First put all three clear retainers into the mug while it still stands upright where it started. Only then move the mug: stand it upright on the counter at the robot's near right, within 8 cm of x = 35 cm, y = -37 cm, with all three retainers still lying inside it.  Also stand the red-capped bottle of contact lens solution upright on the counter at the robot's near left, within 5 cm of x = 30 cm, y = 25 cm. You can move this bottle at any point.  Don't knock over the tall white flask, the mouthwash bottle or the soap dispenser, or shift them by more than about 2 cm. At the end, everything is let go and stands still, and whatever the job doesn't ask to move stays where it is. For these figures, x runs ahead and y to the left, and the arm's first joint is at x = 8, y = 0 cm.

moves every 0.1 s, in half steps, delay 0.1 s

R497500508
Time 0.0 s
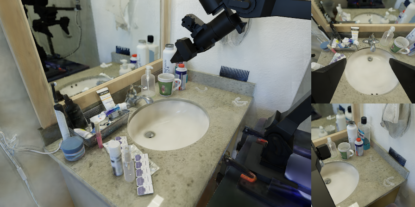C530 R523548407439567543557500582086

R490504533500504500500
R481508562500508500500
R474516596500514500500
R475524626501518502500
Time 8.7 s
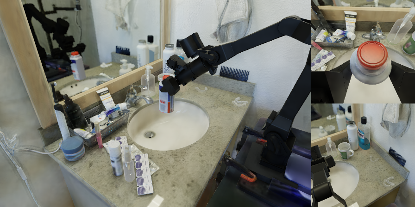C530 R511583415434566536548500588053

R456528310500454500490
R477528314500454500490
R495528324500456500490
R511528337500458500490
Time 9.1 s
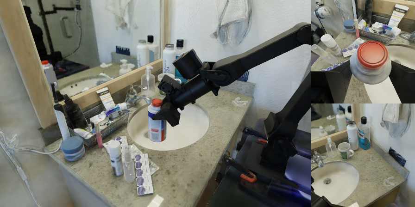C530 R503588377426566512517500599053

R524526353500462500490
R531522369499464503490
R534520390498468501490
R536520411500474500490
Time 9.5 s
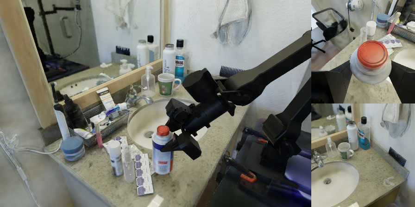C530 R508593348425565492490500599053

R531514430500480500490
R525512450500484500490
R514506472500490500490
R506504489
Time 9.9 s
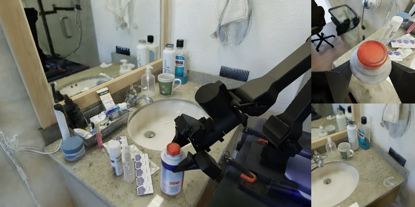C530 R513596335426565482477501597053

hold
hold
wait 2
R500512500
R500524500
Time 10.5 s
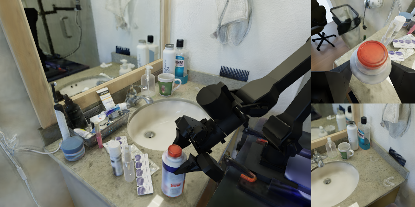C530 R514596335426565481476500597053

R501520502
R500512500
R498508501
R500508500
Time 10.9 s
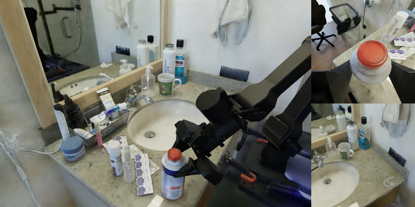C530 R514599335426565481476500597053

R500506500
R502504499500500500527
R500502500500500500527
R502504499500500500519
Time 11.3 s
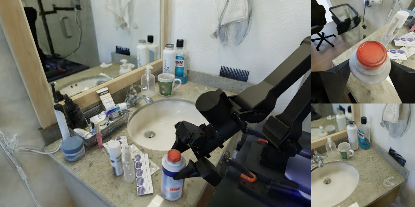C530 R513600335426565481476500597071

hold
hold
hold
R504492500
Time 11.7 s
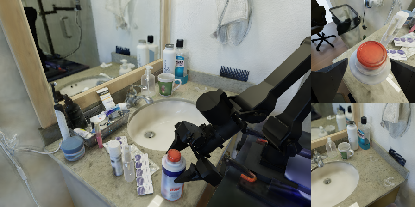C530 R513600335426564481476500597080

R510478502
R512472502
R510470502
R510472502
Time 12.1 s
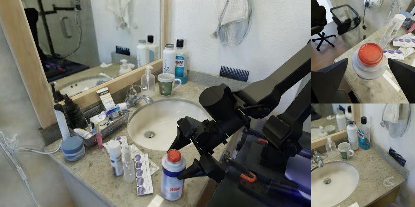C530 R515596335426565481476500597080

R507480501
R507478501
R508474503
R508470503
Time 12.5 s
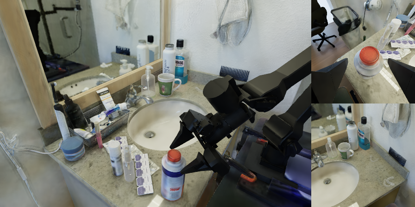C530 R517591335426565481476500597080

R510472502
R510470502
R507478501
R507478501500500500460
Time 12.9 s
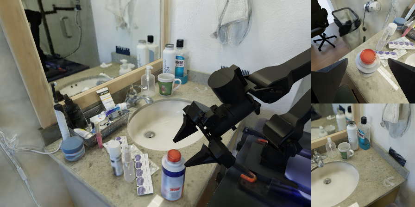C530 R519586336426565481476500597080

R507474501500500500460
R504478500500500500465
R500490500500500500486
R500498500500500500506
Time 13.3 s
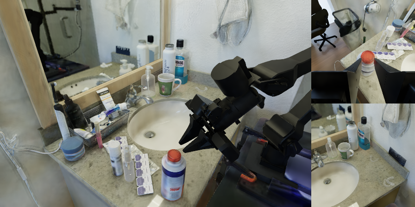C530 R520582336426565481476500597027

hold
hold
R496498506500502500500
R490498517500508500500
R483500536498518496500
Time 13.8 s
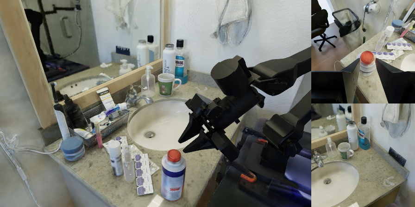C530 R520582337426565482477500597030

R476504556497528493500
R469502576495536493500
R469504596494544492500
R472506614493552490500
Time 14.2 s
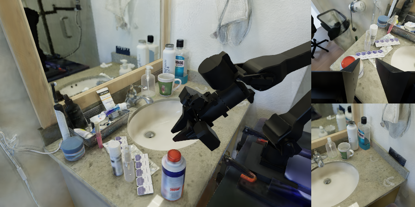C530 R515582349427568496498503600030

R476506632493558488500
R485510648491562489500
R498514664491568489500
R514520677489572489500
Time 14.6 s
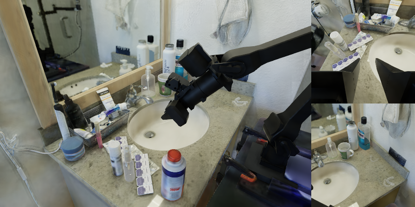C530 R511584377436574521539507592030

R533520686490576491500
R556526687490578491500
R580530688488578492500
R603536685489580494500
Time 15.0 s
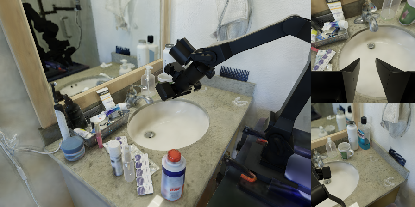C530 R519589414459580544581509559030

R624538673489580494500
R641540657490578496500
R656542642490576496500
R668546624490574498500
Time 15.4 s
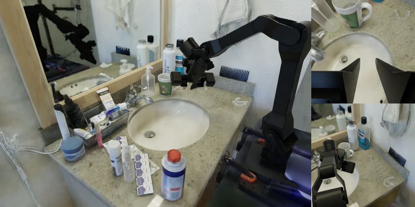C530 R545597448490585552600508506030

R675548599490572498500
R674548578492566497500
R671544560492562497500
R659542541495556498500
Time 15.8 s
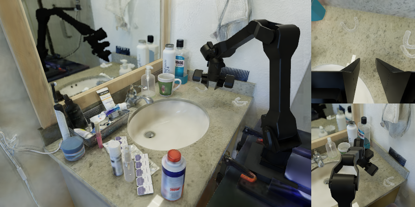C530 R580606467517588545591504458030

R644538526496550500500
R623536513495540498500
R598528506496532500500
R570520501497522499500
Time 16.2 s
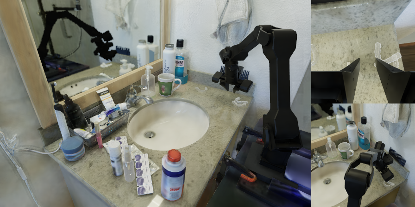C530 R608614471531589534573501431030

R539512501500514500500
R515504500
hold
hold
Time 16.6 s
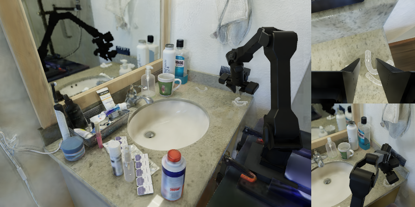C530 R615616471534589531566501425030

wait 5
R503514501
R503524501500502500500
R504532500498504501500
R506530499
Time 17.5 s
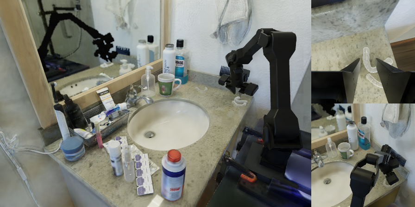C530 R615619471534589530566501425030

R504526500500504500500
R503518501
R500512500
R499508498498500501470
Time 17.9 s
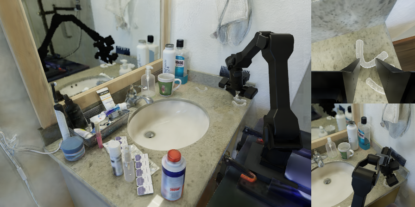C530 R616622472535589530564501423030

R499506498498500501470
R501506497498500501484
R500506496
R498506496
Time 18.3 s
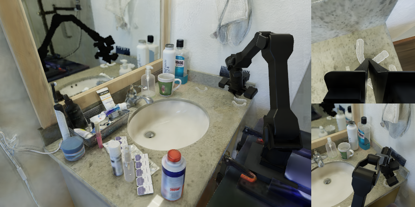C530 R616622472535589530564501423000

R500506496
R495492498
R488482498
R485476500
R484472503
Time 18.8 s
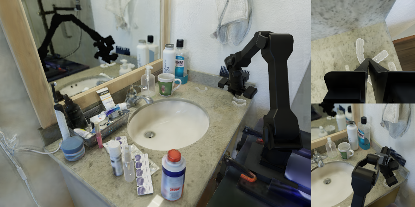C530 R615622471534590528564500423000

R485470506
R486470504
R486468504
R486470504
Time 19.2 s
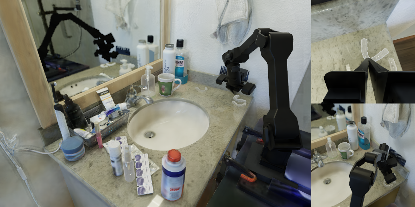C530 R611617472534590528564500423000

R492480501
R499490503
hold
R501496502
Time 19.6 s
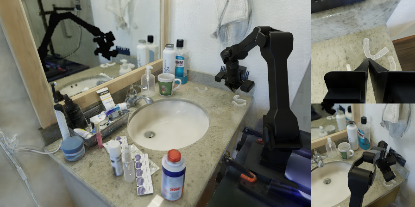C530 R610614472534589529564500423000

R499496503
hold
R501496502
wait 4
R508506508501498497530
R514514513505498496530
R520518516504498494523
R518518516504496494500
R519518518504496494500
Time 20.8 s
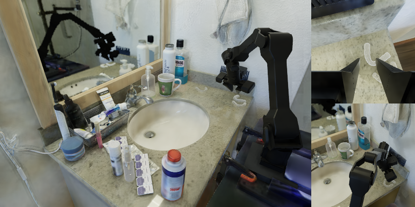C530 R613616475537587532565501424031

R517516514502498495500
R510522509
R507528506
R504530505
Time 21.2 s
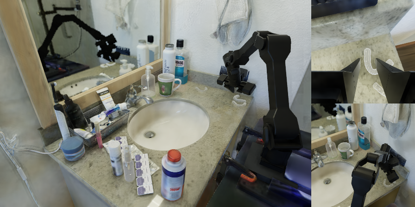C530 R616620477539586534566500425030

R503524501
R504516498
R500508500
R499508498500500500470
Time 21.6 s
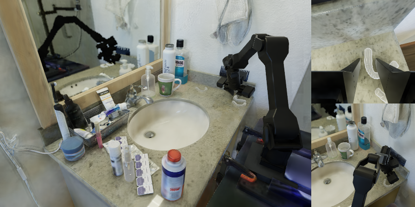C530 R616623478539586534566500425030

R499504498500500500470
R500502500500498500485
R500500500500498500495
R499502498500500500495
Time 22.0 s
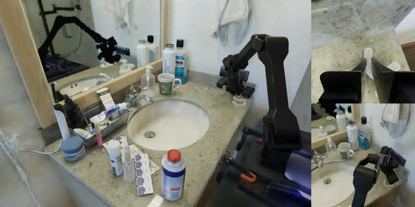C530 R616624478539586534566500425005

R500500500500500500495
R498492494
R493482490
R492476486
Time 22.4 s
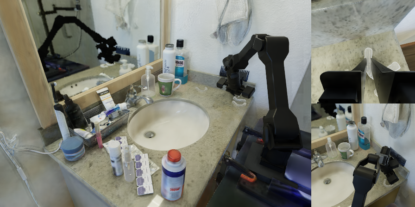C530 R616623477538586534566500425005

R495472487
R494472485
R492472486
R494472485
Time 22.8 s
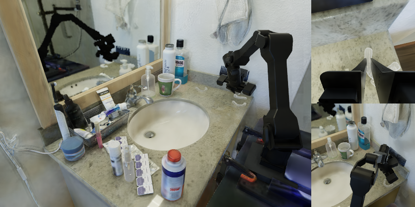C530 R614618474538586534567500425005

R495476487
R497486493
R499496498
hold
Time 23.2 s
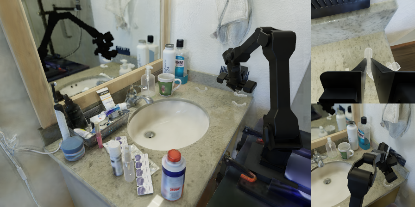C530 R613614473538586534567500425005

hold
R490494507503500503495
R461484530511502511495
R416472553519502520495
R372458572529502531495
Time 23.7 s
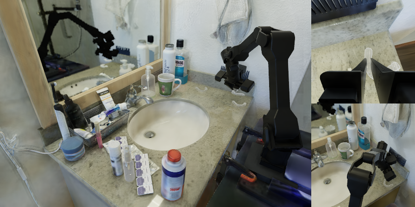C530 R608612476535586538566506425005

R335446577532500541495
R307434572531500548495
R285426557528498555495
R276422535521496559495
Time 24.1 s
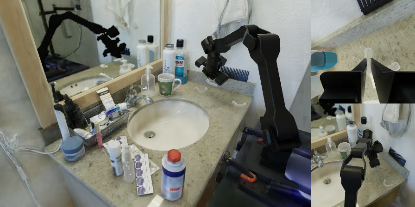C530 R574601491511582555558540429005

R281422513514496559495
R299426492508494555495
R331434481505494548495
R372450476502494536495
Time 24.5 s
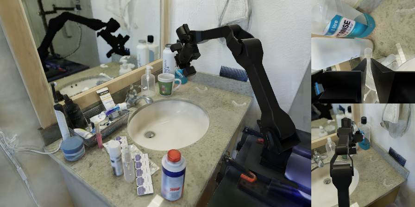C530 R531587493479575563539565435005

R426470484500498522495
R473488494499500509495
R495496498
hold
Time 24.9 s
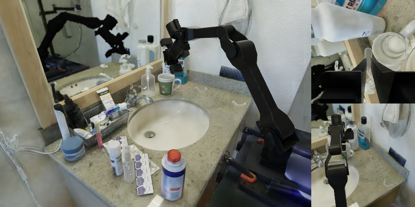C530 R518582490468571563530570436005

hold
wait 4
R498512505497500499508
R493522509497500497500
R494528511497500497500
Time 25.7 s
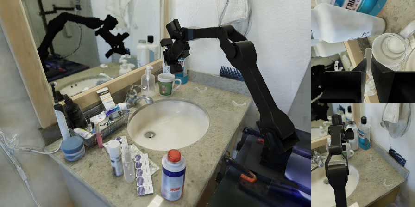C530 R518583491469572562531570435005

R491530510497500497500
R495520509
R498520505497500499500
R500524504
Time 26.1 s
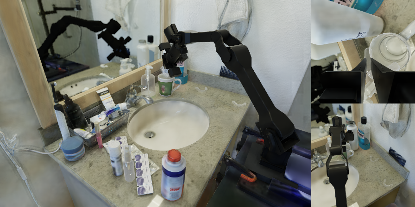C530 R517588492470574561532568434006

R499530503
R498532501497498499500
R499534503
R499522503
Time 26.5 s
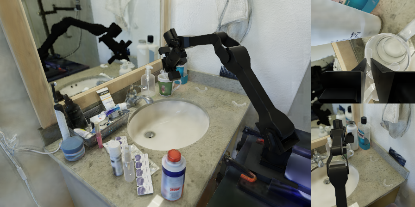C530 R516594493470575559532567433006

R499522503499500498500
R499526503
R499530503497502499500
R498532501
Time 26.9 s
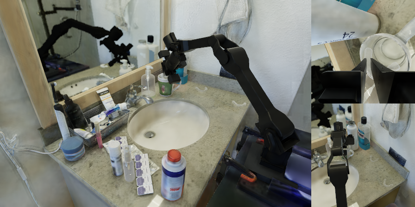C530 R516599493470575559533566432006

R501522502
R501518502
R499512503
R498506501499500498514
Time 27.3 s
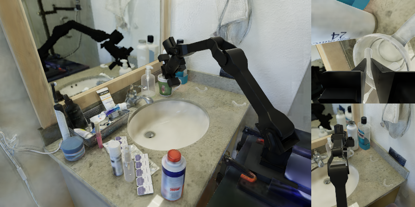C530 R516603493471576558533565432006

R500504500499500498510
hold
R502504499
hold
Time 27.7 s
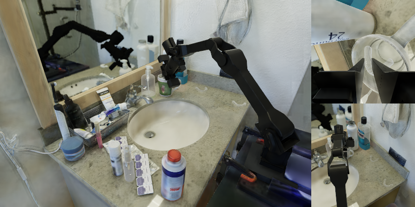C530 R516604493471576558533565431014

hold
hold
R503488497
R506480489
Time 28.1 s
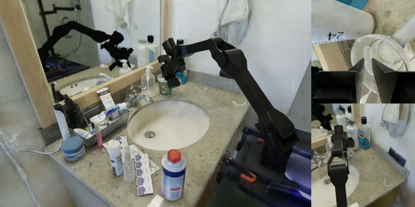C530 R516604493471576558533565431014

R508476483
R507478486
R506482484500498500516
R509480485500500500516
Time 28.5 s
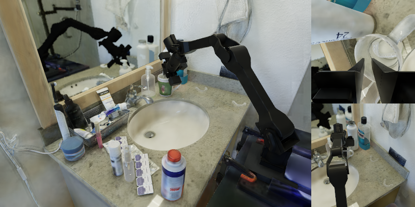C530 R518599491471576558533565432019

R508478483500500500505
R508476483
R507478482
R508478483
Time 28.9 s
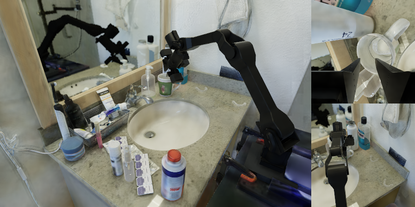C530 R519594487471576559533565432029

R506478484
R505488491
R500498496
hold
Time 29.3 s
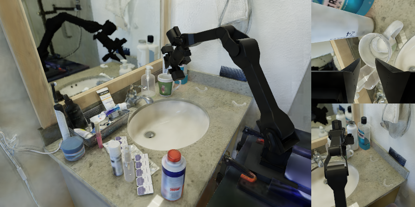C530 R520590485471576558533565432029

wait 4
R504502500
R512506503500498496500
R524506505501494491500
R537510506501490487500
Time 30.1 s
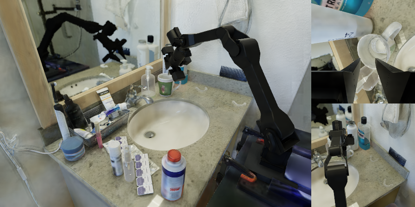C530 R521591485472576558535565432029

R550518505498488481500
R561522506500486478500
R570520507501482476500
R579524506500480474500
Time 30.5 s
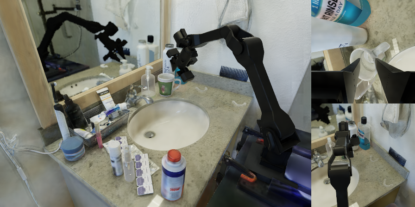C530 R532595487476580555549559436029

R583524501499478472500
R590528497498476470500
R595530492496472469500
R597530487494472470500
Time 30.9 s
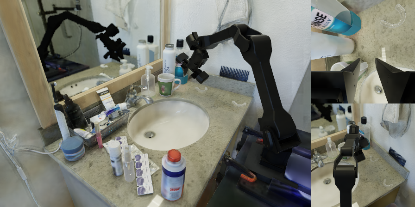C530 R550600487484584551569547445029

R600530484495470472500
R600530479495468472500
R597532474491468473500
R593526469492468475500
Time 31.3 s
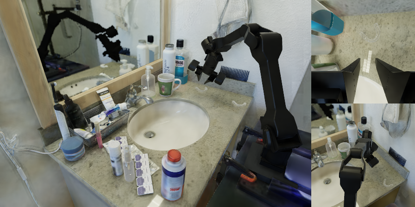C530 R570605483490589544587530460029

R589528464490468476500
R586528461491468478500
R579524460490468481500
R573524458489470485500
